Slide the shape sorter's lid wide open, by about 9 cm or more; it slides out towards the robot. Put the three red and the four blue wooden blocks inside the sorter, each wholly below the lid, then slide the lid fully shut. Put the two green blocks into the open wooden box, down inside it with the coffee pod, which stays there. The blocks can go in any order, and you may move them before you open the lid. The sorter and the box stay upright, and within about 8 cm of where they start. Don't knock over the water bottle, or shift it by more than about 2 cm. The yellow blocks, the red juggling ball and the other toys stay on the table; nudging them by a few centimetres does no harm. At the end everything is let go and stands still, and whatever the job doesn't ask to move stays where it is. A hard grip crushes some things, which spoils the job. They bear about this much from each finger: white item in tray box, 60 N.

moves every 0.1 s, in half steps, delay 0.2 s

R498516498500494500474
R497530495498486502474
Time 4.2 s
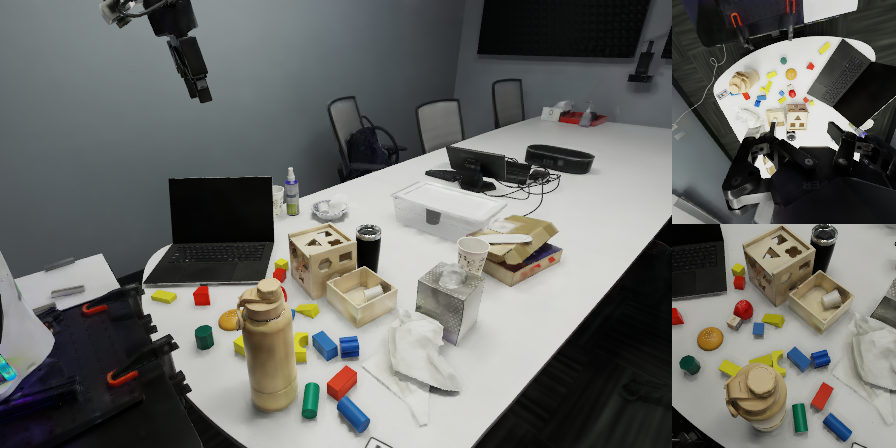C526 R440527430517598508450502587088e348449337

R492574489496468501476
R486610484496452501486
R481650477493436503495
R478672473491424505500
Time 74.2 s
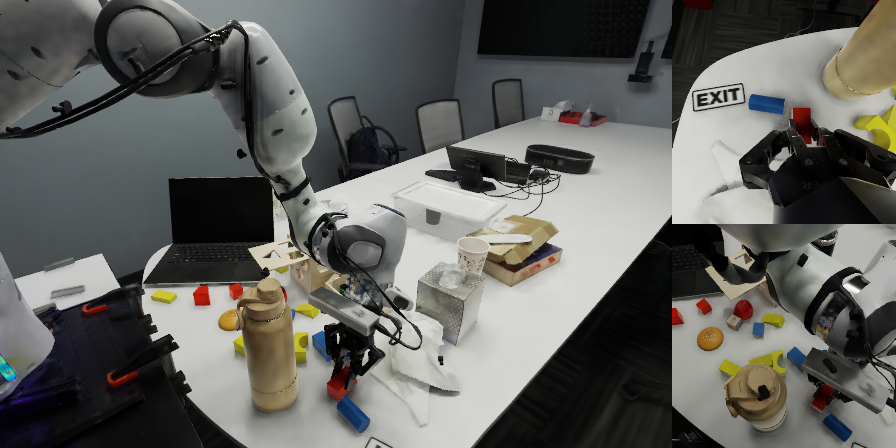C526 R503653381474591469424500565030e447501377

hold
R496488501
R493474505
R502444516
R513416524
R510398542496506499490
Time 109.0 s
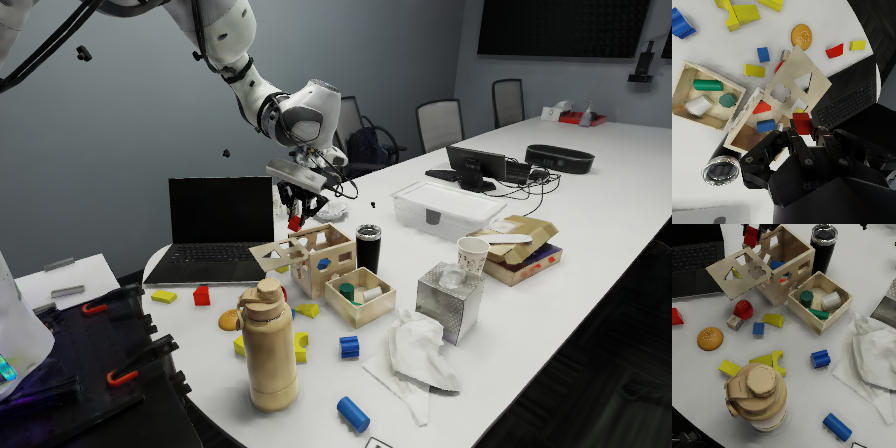C526 R476608471473596510410471533028e430478387

R535524513499492506490
R522508501495496503490
R517494492494496501490
R516488488492498499490
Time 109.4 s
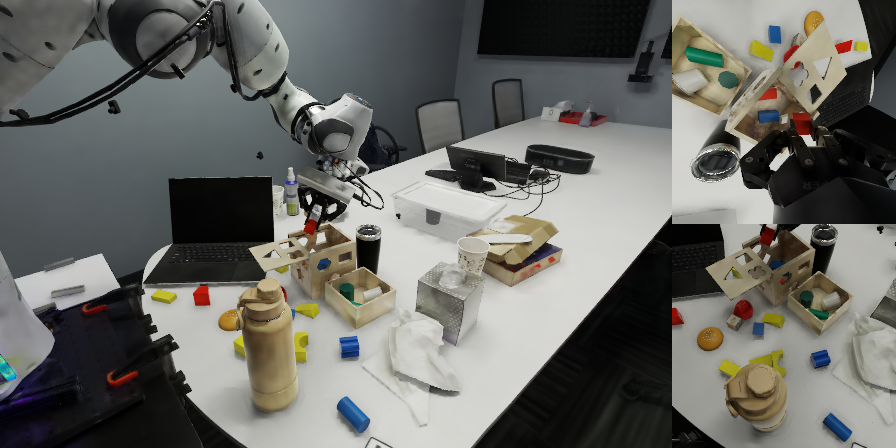C526 R484614477465593512410463523028e438492391

R516486484492498497490
R515488482492498497490
R512492484492498497490
R508494487
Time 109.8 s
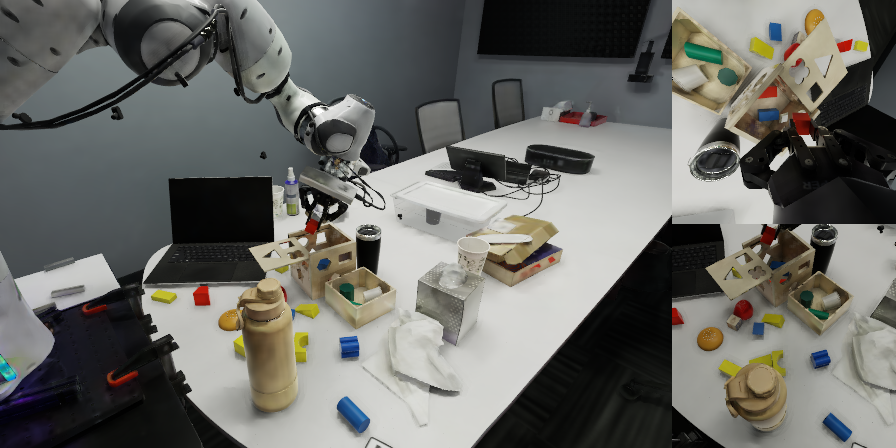C526 R485614478465593511410463522028e438494391

R503498490
R501500494
R501500496
hold
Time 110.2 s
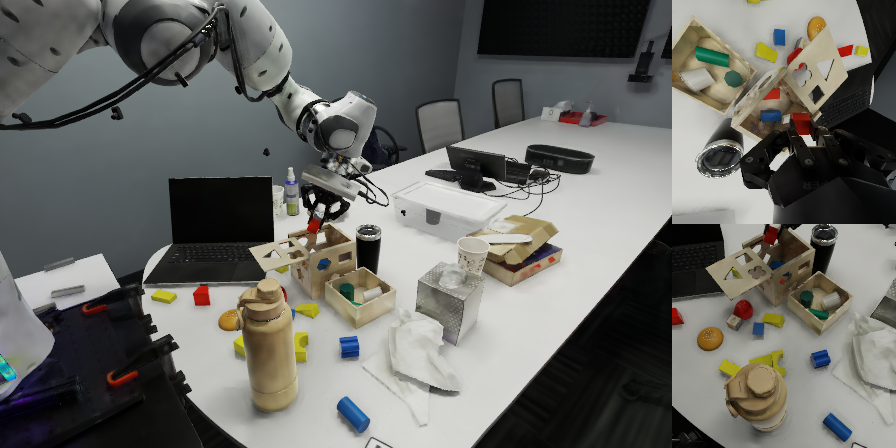C526 R486613476465593509409464522028e438494391

hold
hold
hold
hold
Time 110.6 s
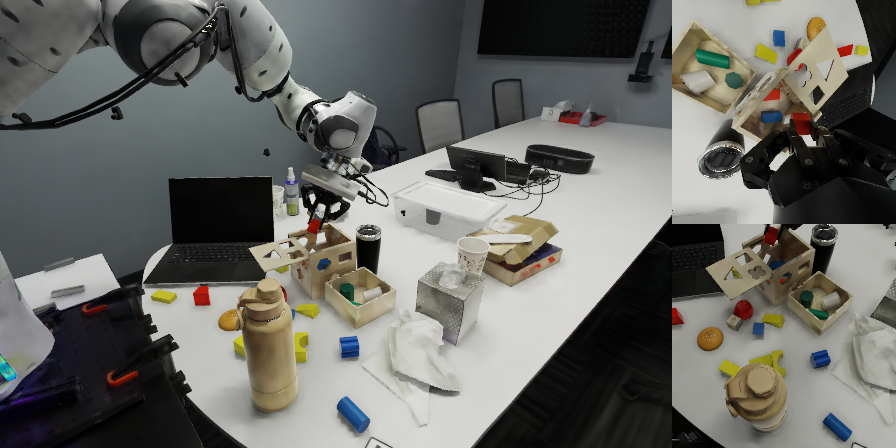C526 R486613476465593509409464523028e438494391

hold
R501512506
R506524513
R502550516
R497574518
R493592519
R493602521
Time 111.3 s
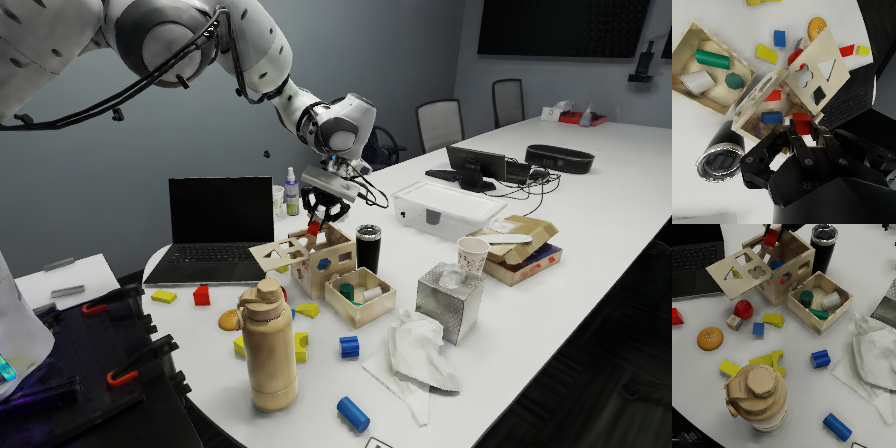C526 R486615476465593507409464523028e439496392

R499598522
R503590523507502497490
R509576521507502497490
R511564520507502497490
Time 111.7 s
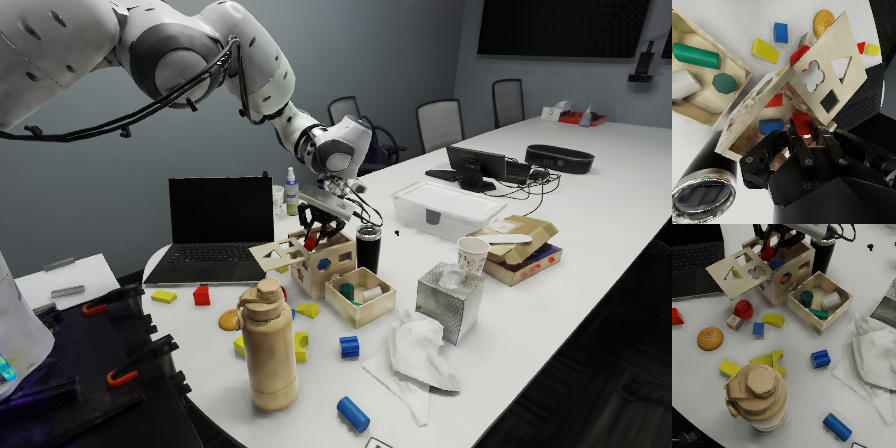C526 R483628476464593506410464523028e440502394

R513558520505502497490
R515556520505500497490
R513556520505500495490
R514558518507500495490
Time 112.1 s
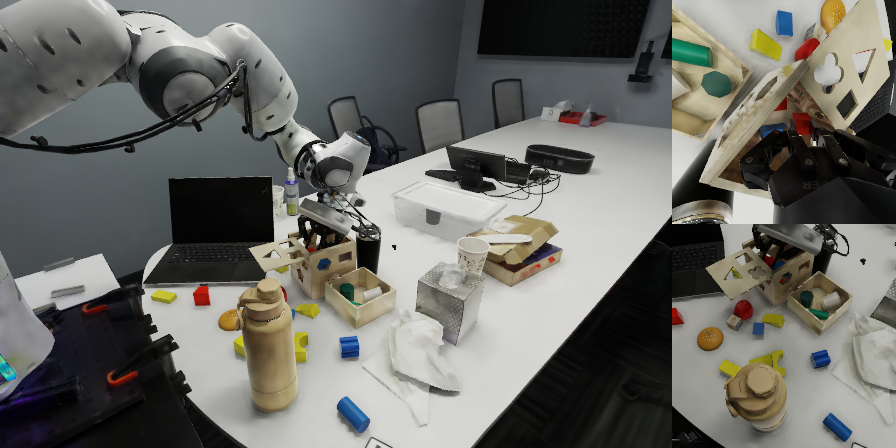C526 R482636476463593506410463524028e441508396

R512556518507500495490
R512554516507500497490
R510540512507498497490
R507530509507498497490
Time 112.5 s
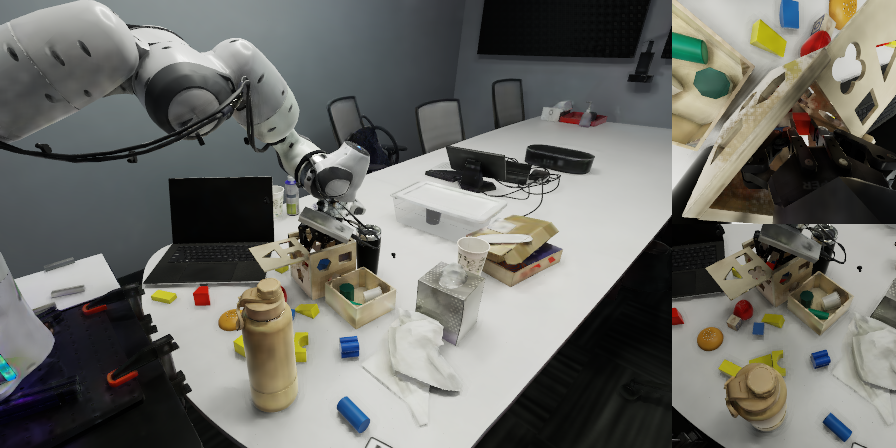C526 R482642477464593507410463525028e441513397

R505520507507498495490
R503514505507498495490
R501512504507498495490
R500512502507498497490
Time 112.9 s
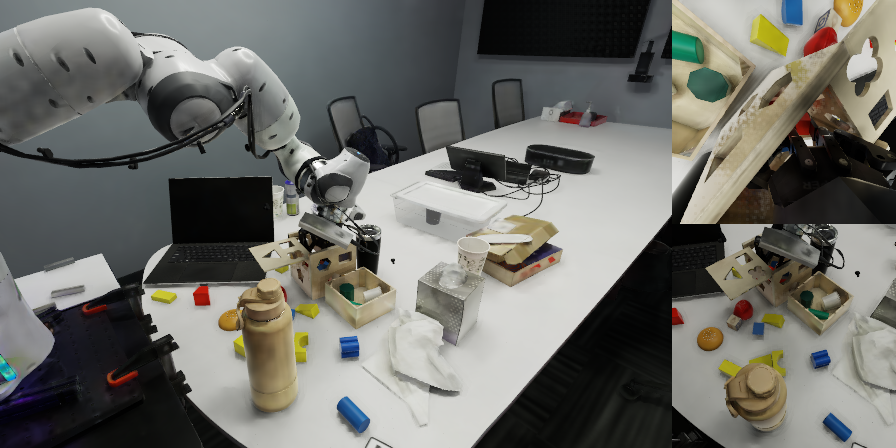C526 R482645477464593507410463525028e441515397

R500510502505496497514
R502510502505496497510
R502508502505496497510
R501508504505498497500
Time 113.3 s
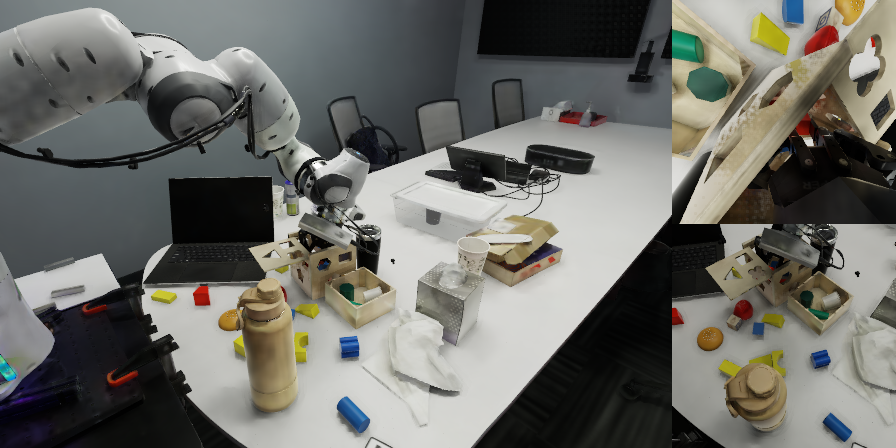C526 R482645477464593507410464525031e441515397

R500508502505498497500
R500508502
R498504500
hold
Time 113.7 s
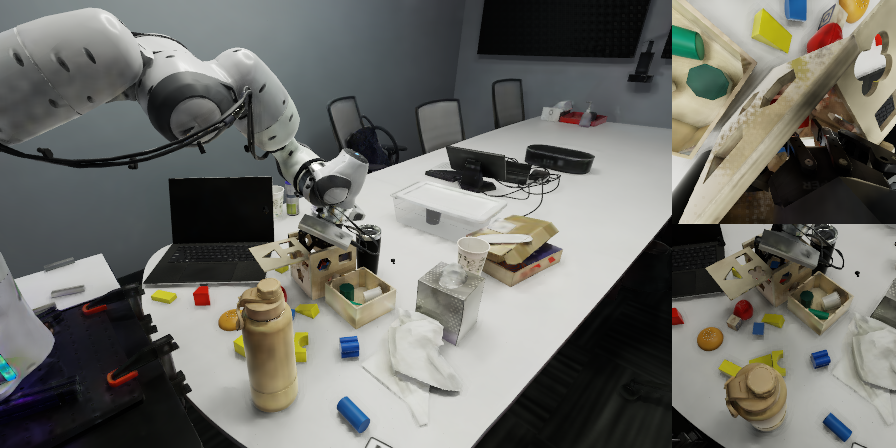C526 R482646477465593508410464524038e441515397

hold
hold
hold
hold
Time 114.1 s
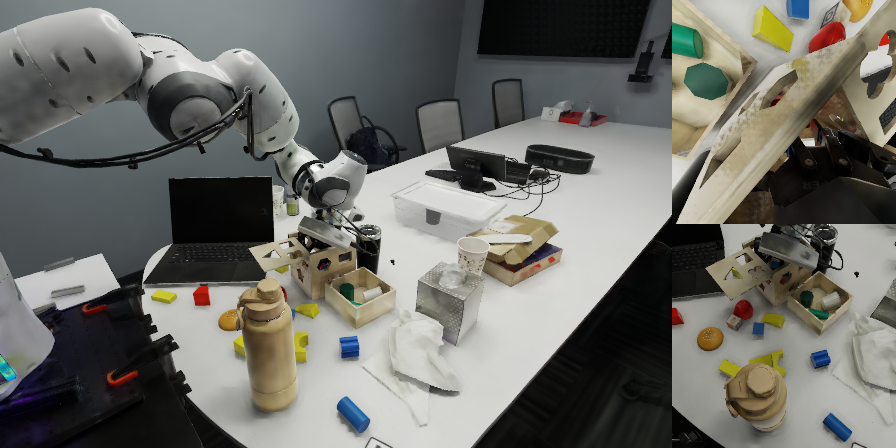C526 R482647477466594508409465523038e441515397

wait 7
R495484495
R491472491
R489450490
R491432493
R490420497
R488414496
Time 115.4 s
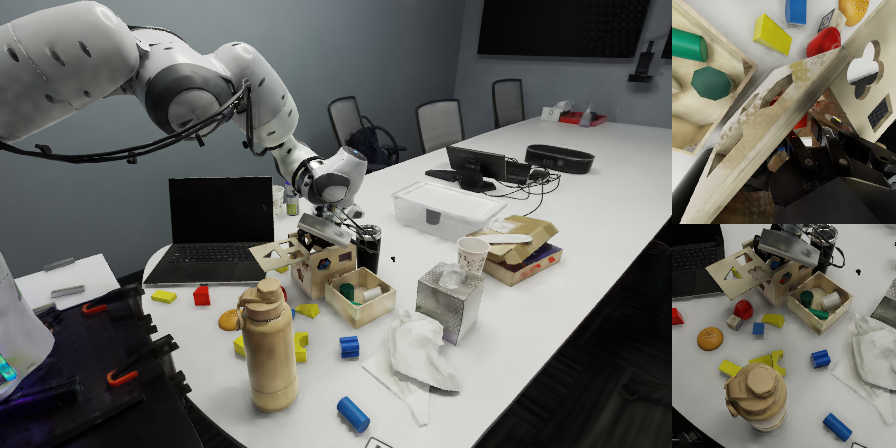C526 R482643476466594508409465523038e441512396

R486396498
R484382500
R473374494497500506500
R463372489497502506500
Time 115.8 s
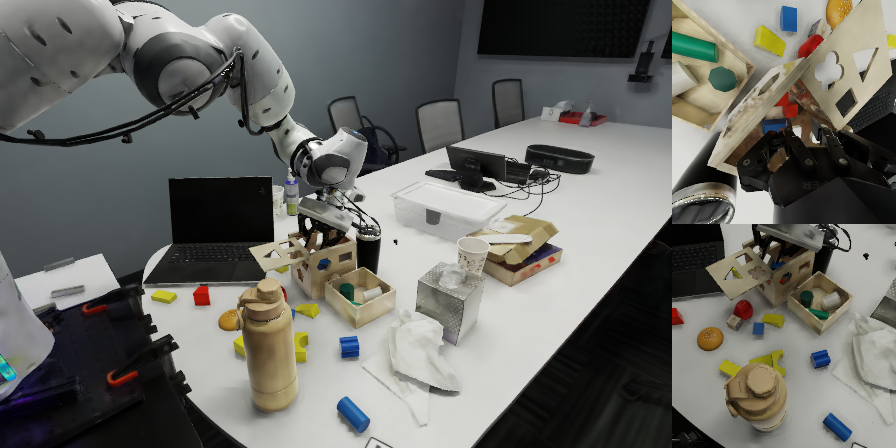C526 R484631477468594510408466522038e440503394

R443392478493512505518
R428412470492522503518
R397446457484548498515
R376472450479570491506
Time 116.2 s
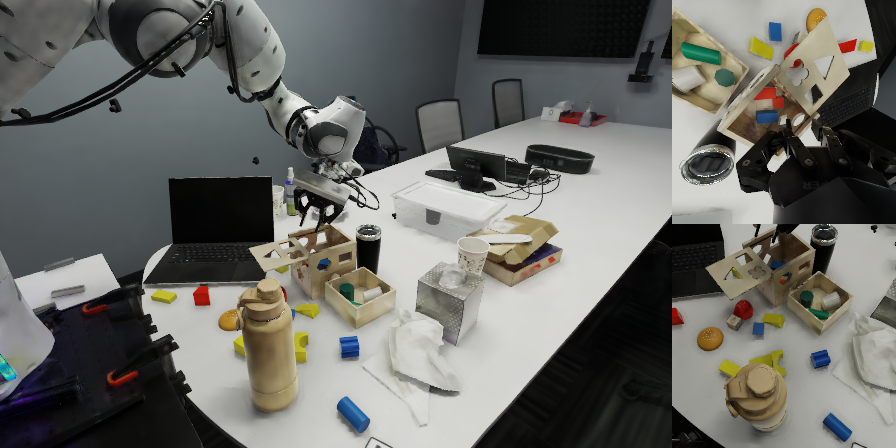C526 R481614477467594511409466523045e436490391

R349502440476586484500
R334518432474592482500
R327526427473596480500
R327526427475598478500
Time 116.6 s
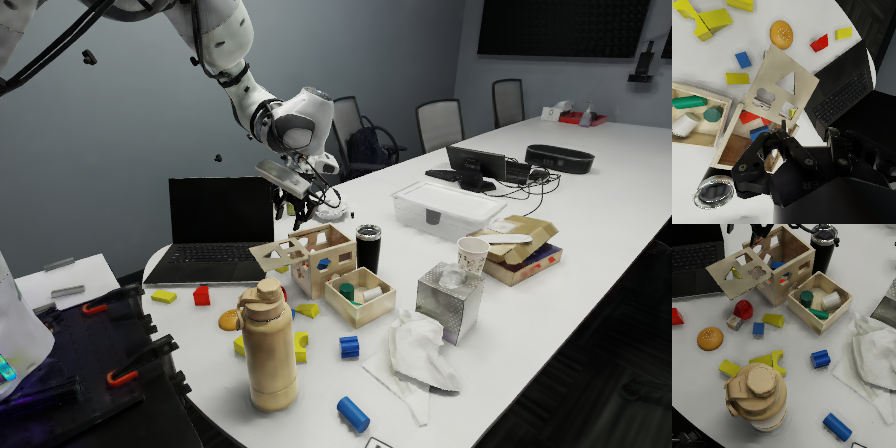C526 R464612472474596512421472554056e427476389

R330524431475598478500
R333524436477598477500
R348532446479592479500
R359542456483584479500
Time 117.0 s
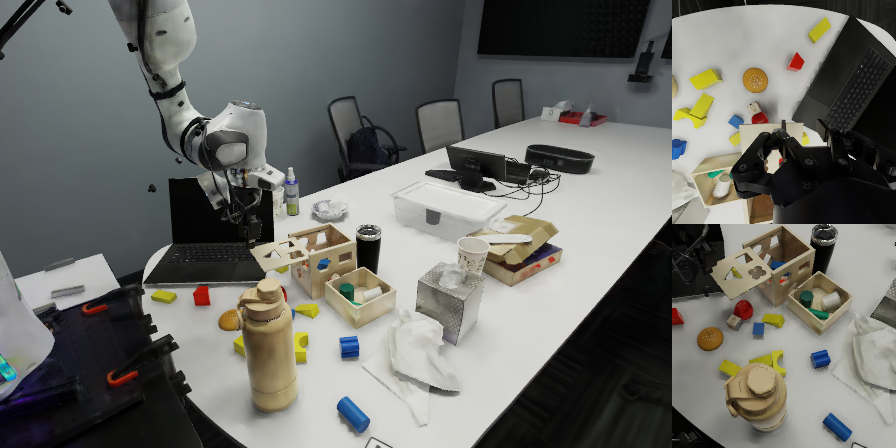C526 R439619460488599507454488588056e411466394

R385558470488556486500
R408570479495532491500
R445568492499516496500
R470566500498508498500
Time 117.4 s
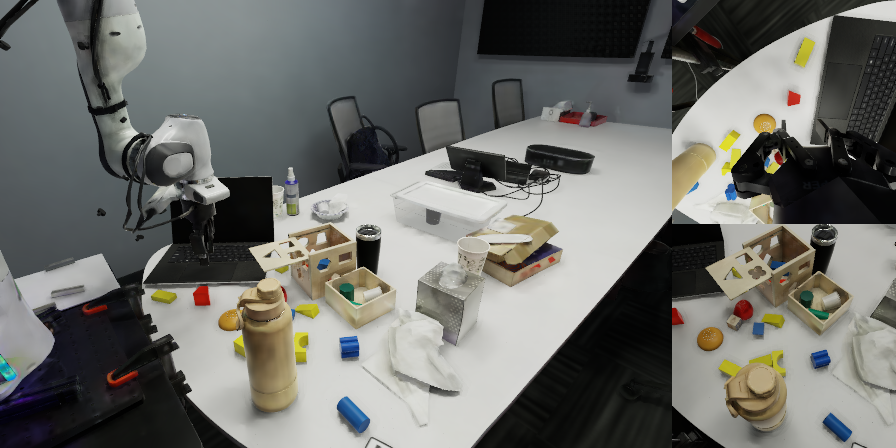C526 R417626452498600500490499599056e396463402

R489548508
R495532518
R496520526
R496514530
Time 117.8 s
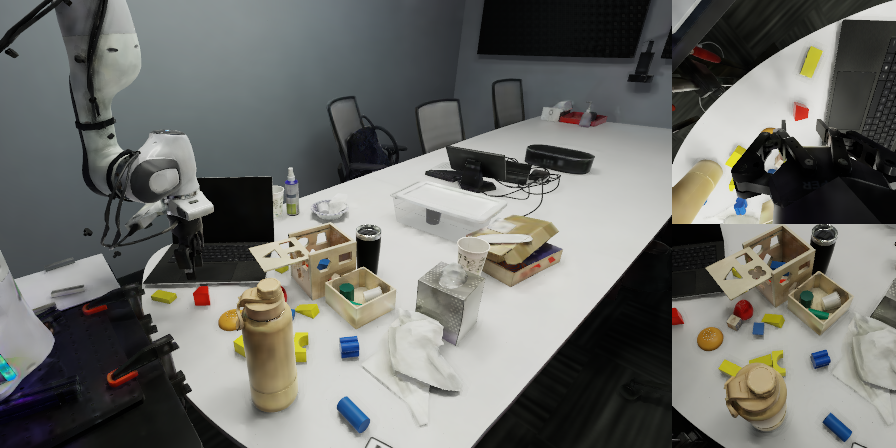C526 R411632447499600499494501600056e394467407

R494514531
R494514525
R496514516
R497510506
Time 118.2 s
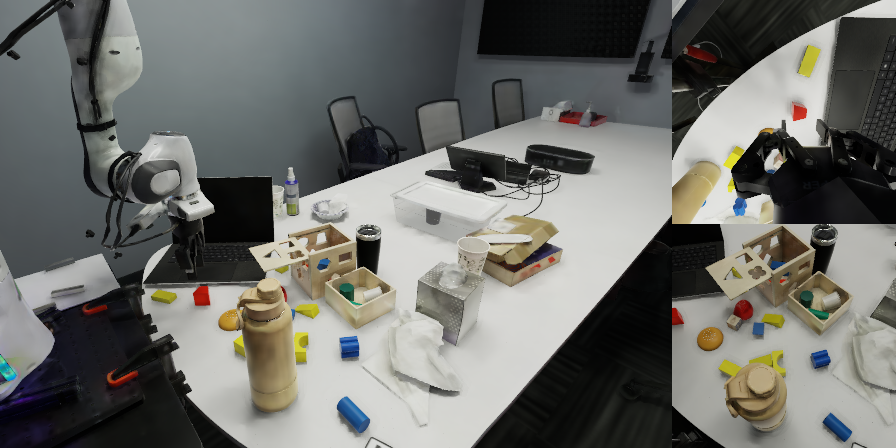C526 R411633450500600500495500600056e394468408

R500506500
hold
R503496496
R501494496
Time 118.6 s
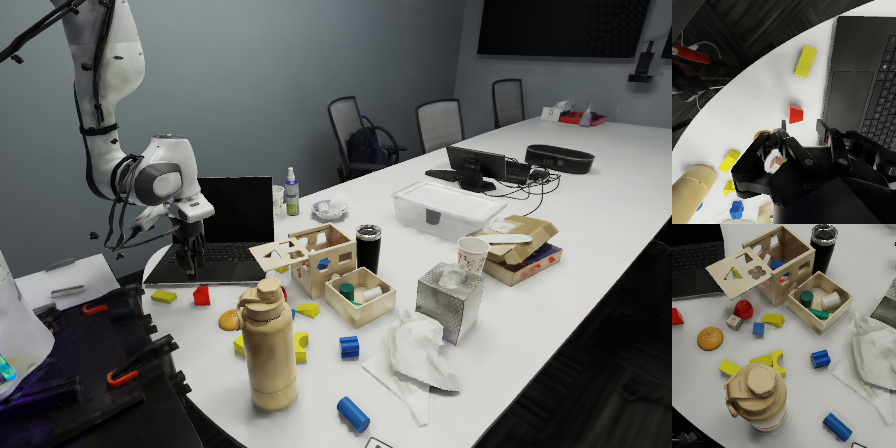C526 R411635451500600500495500600056e394470410

R501494496
R500494498
R498494498
R498494498
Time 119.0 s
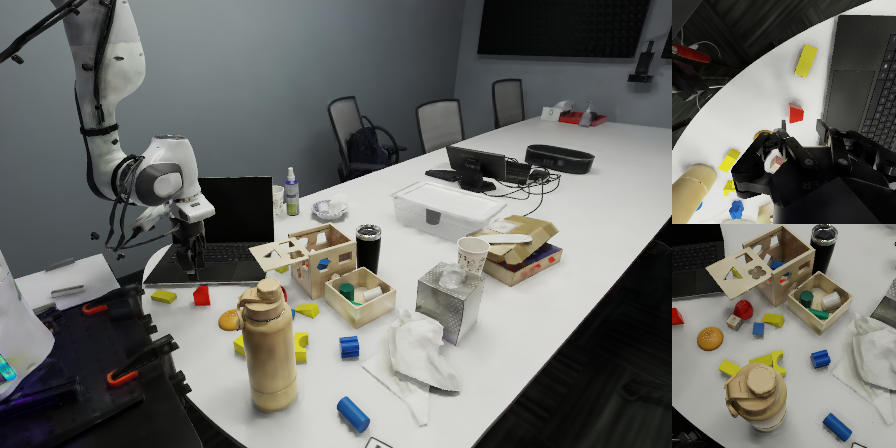C526 R411635451500600500495500600056e394470410

R498494498
R500494498
R500494498
R500494498
R500496498
R500498498
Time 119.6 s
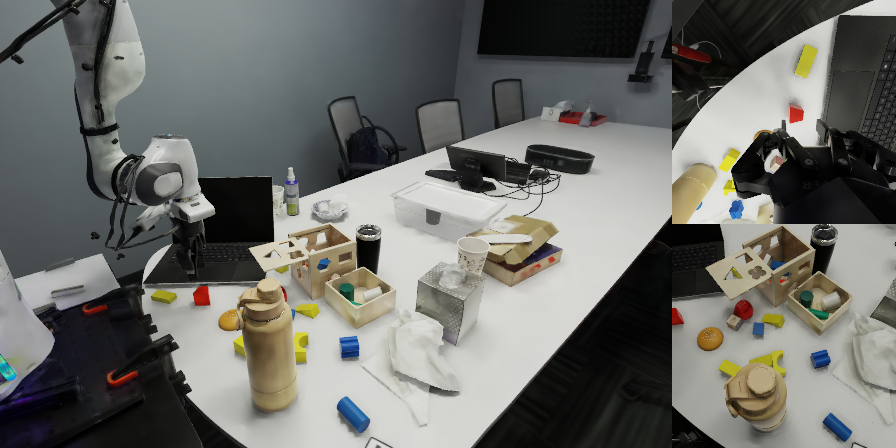C526 R411635451500600500495500600056e394470410

R499498496
R499500496
R499500496
hold
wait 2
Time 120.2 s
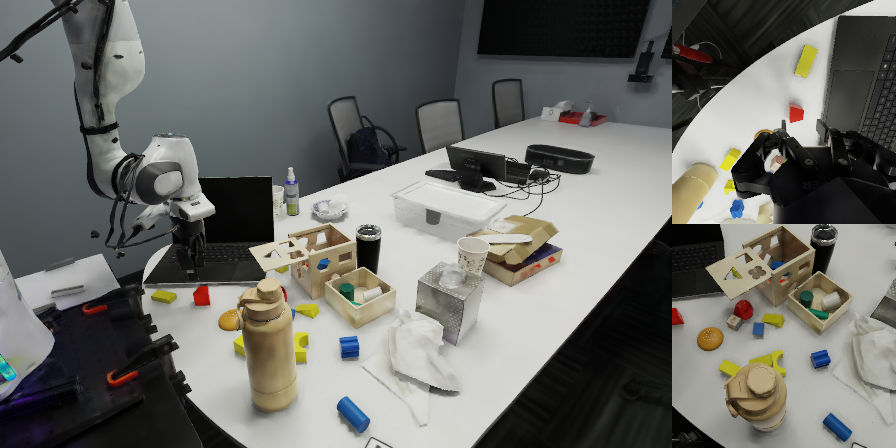C526 R411635451500600499495501600056e394469410

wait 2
R499514506502496500500
R501528508502492500500
R501548508502490500500
R503568508502490500500
R505582511502492498500
R506590515502492498500
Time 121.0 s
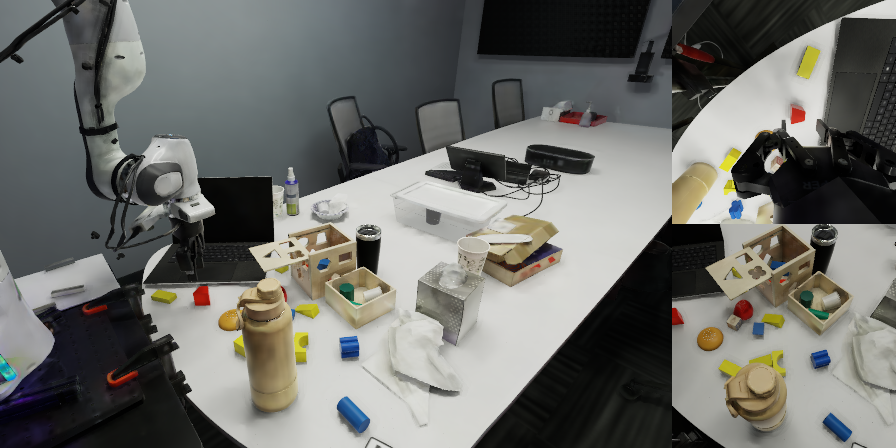C526 R411636450499600499493501600056e394470410

R506586517504494499500
R505580519504494499500
R506562517504494499500
R506544513504494499500
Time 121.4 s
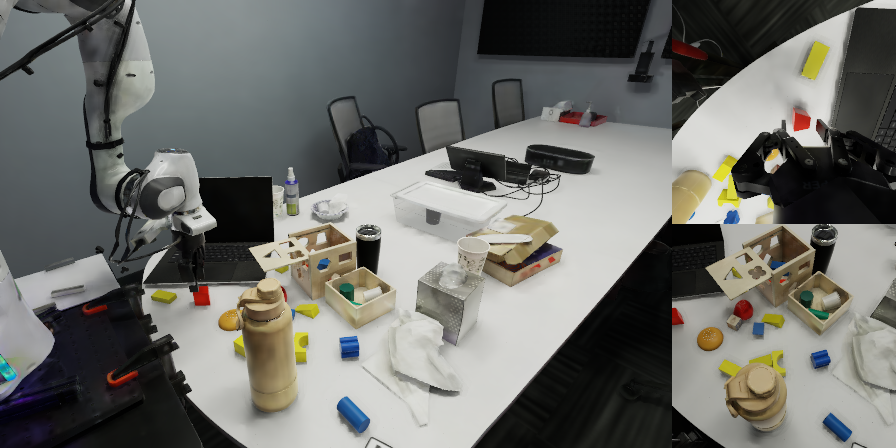C526 R410644450499600498492502600056e396476415

R507532511504494499500
R505524511504494499500
R505522511504494499500
R505522511504494499500
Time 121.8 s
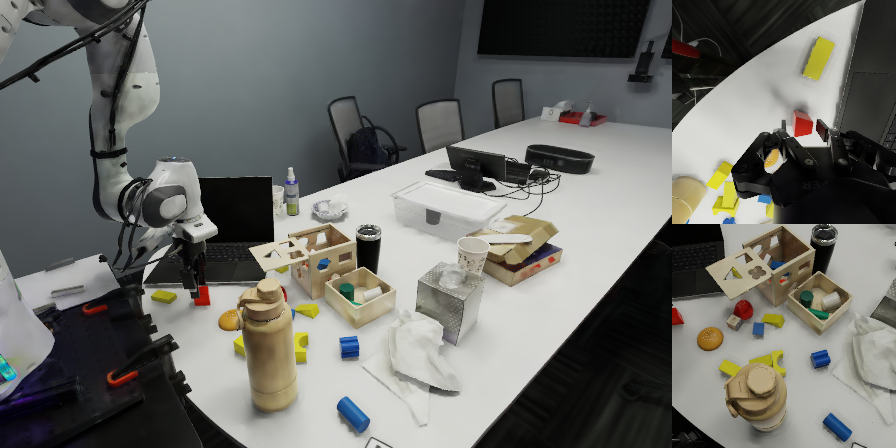C526 R410648450499600498492502600056e397480418

R505522511504494499500
R505522511504494499500
R505520509504496499460
R503516507502498500460
R502510502502500500460
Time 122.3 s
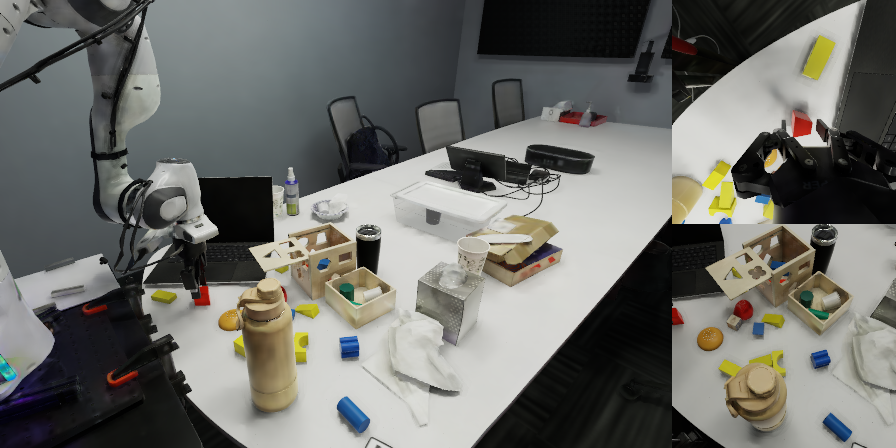C526 R410649450500600499490501599055e397481418

R502504502500500500460
R502498500500502500465
R500498500500502500468
R500498500500502500468
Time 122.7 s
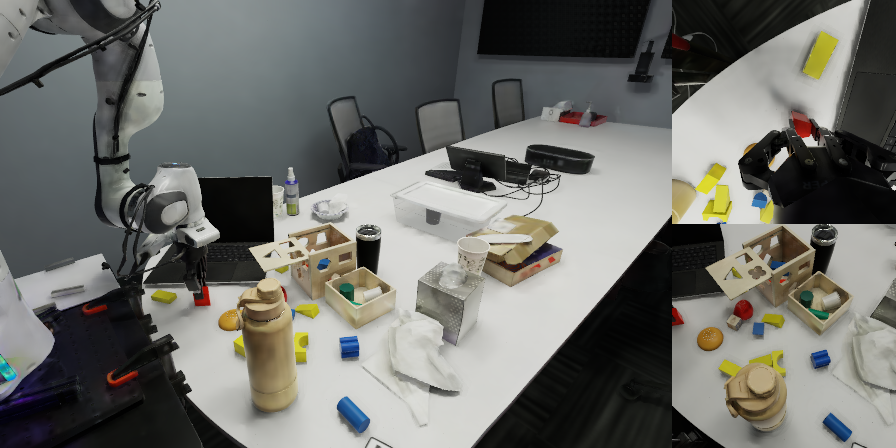C526 R411651451500600500489500599032e398483419

R501484494500502500468
R501472490
R509438493
R517402496
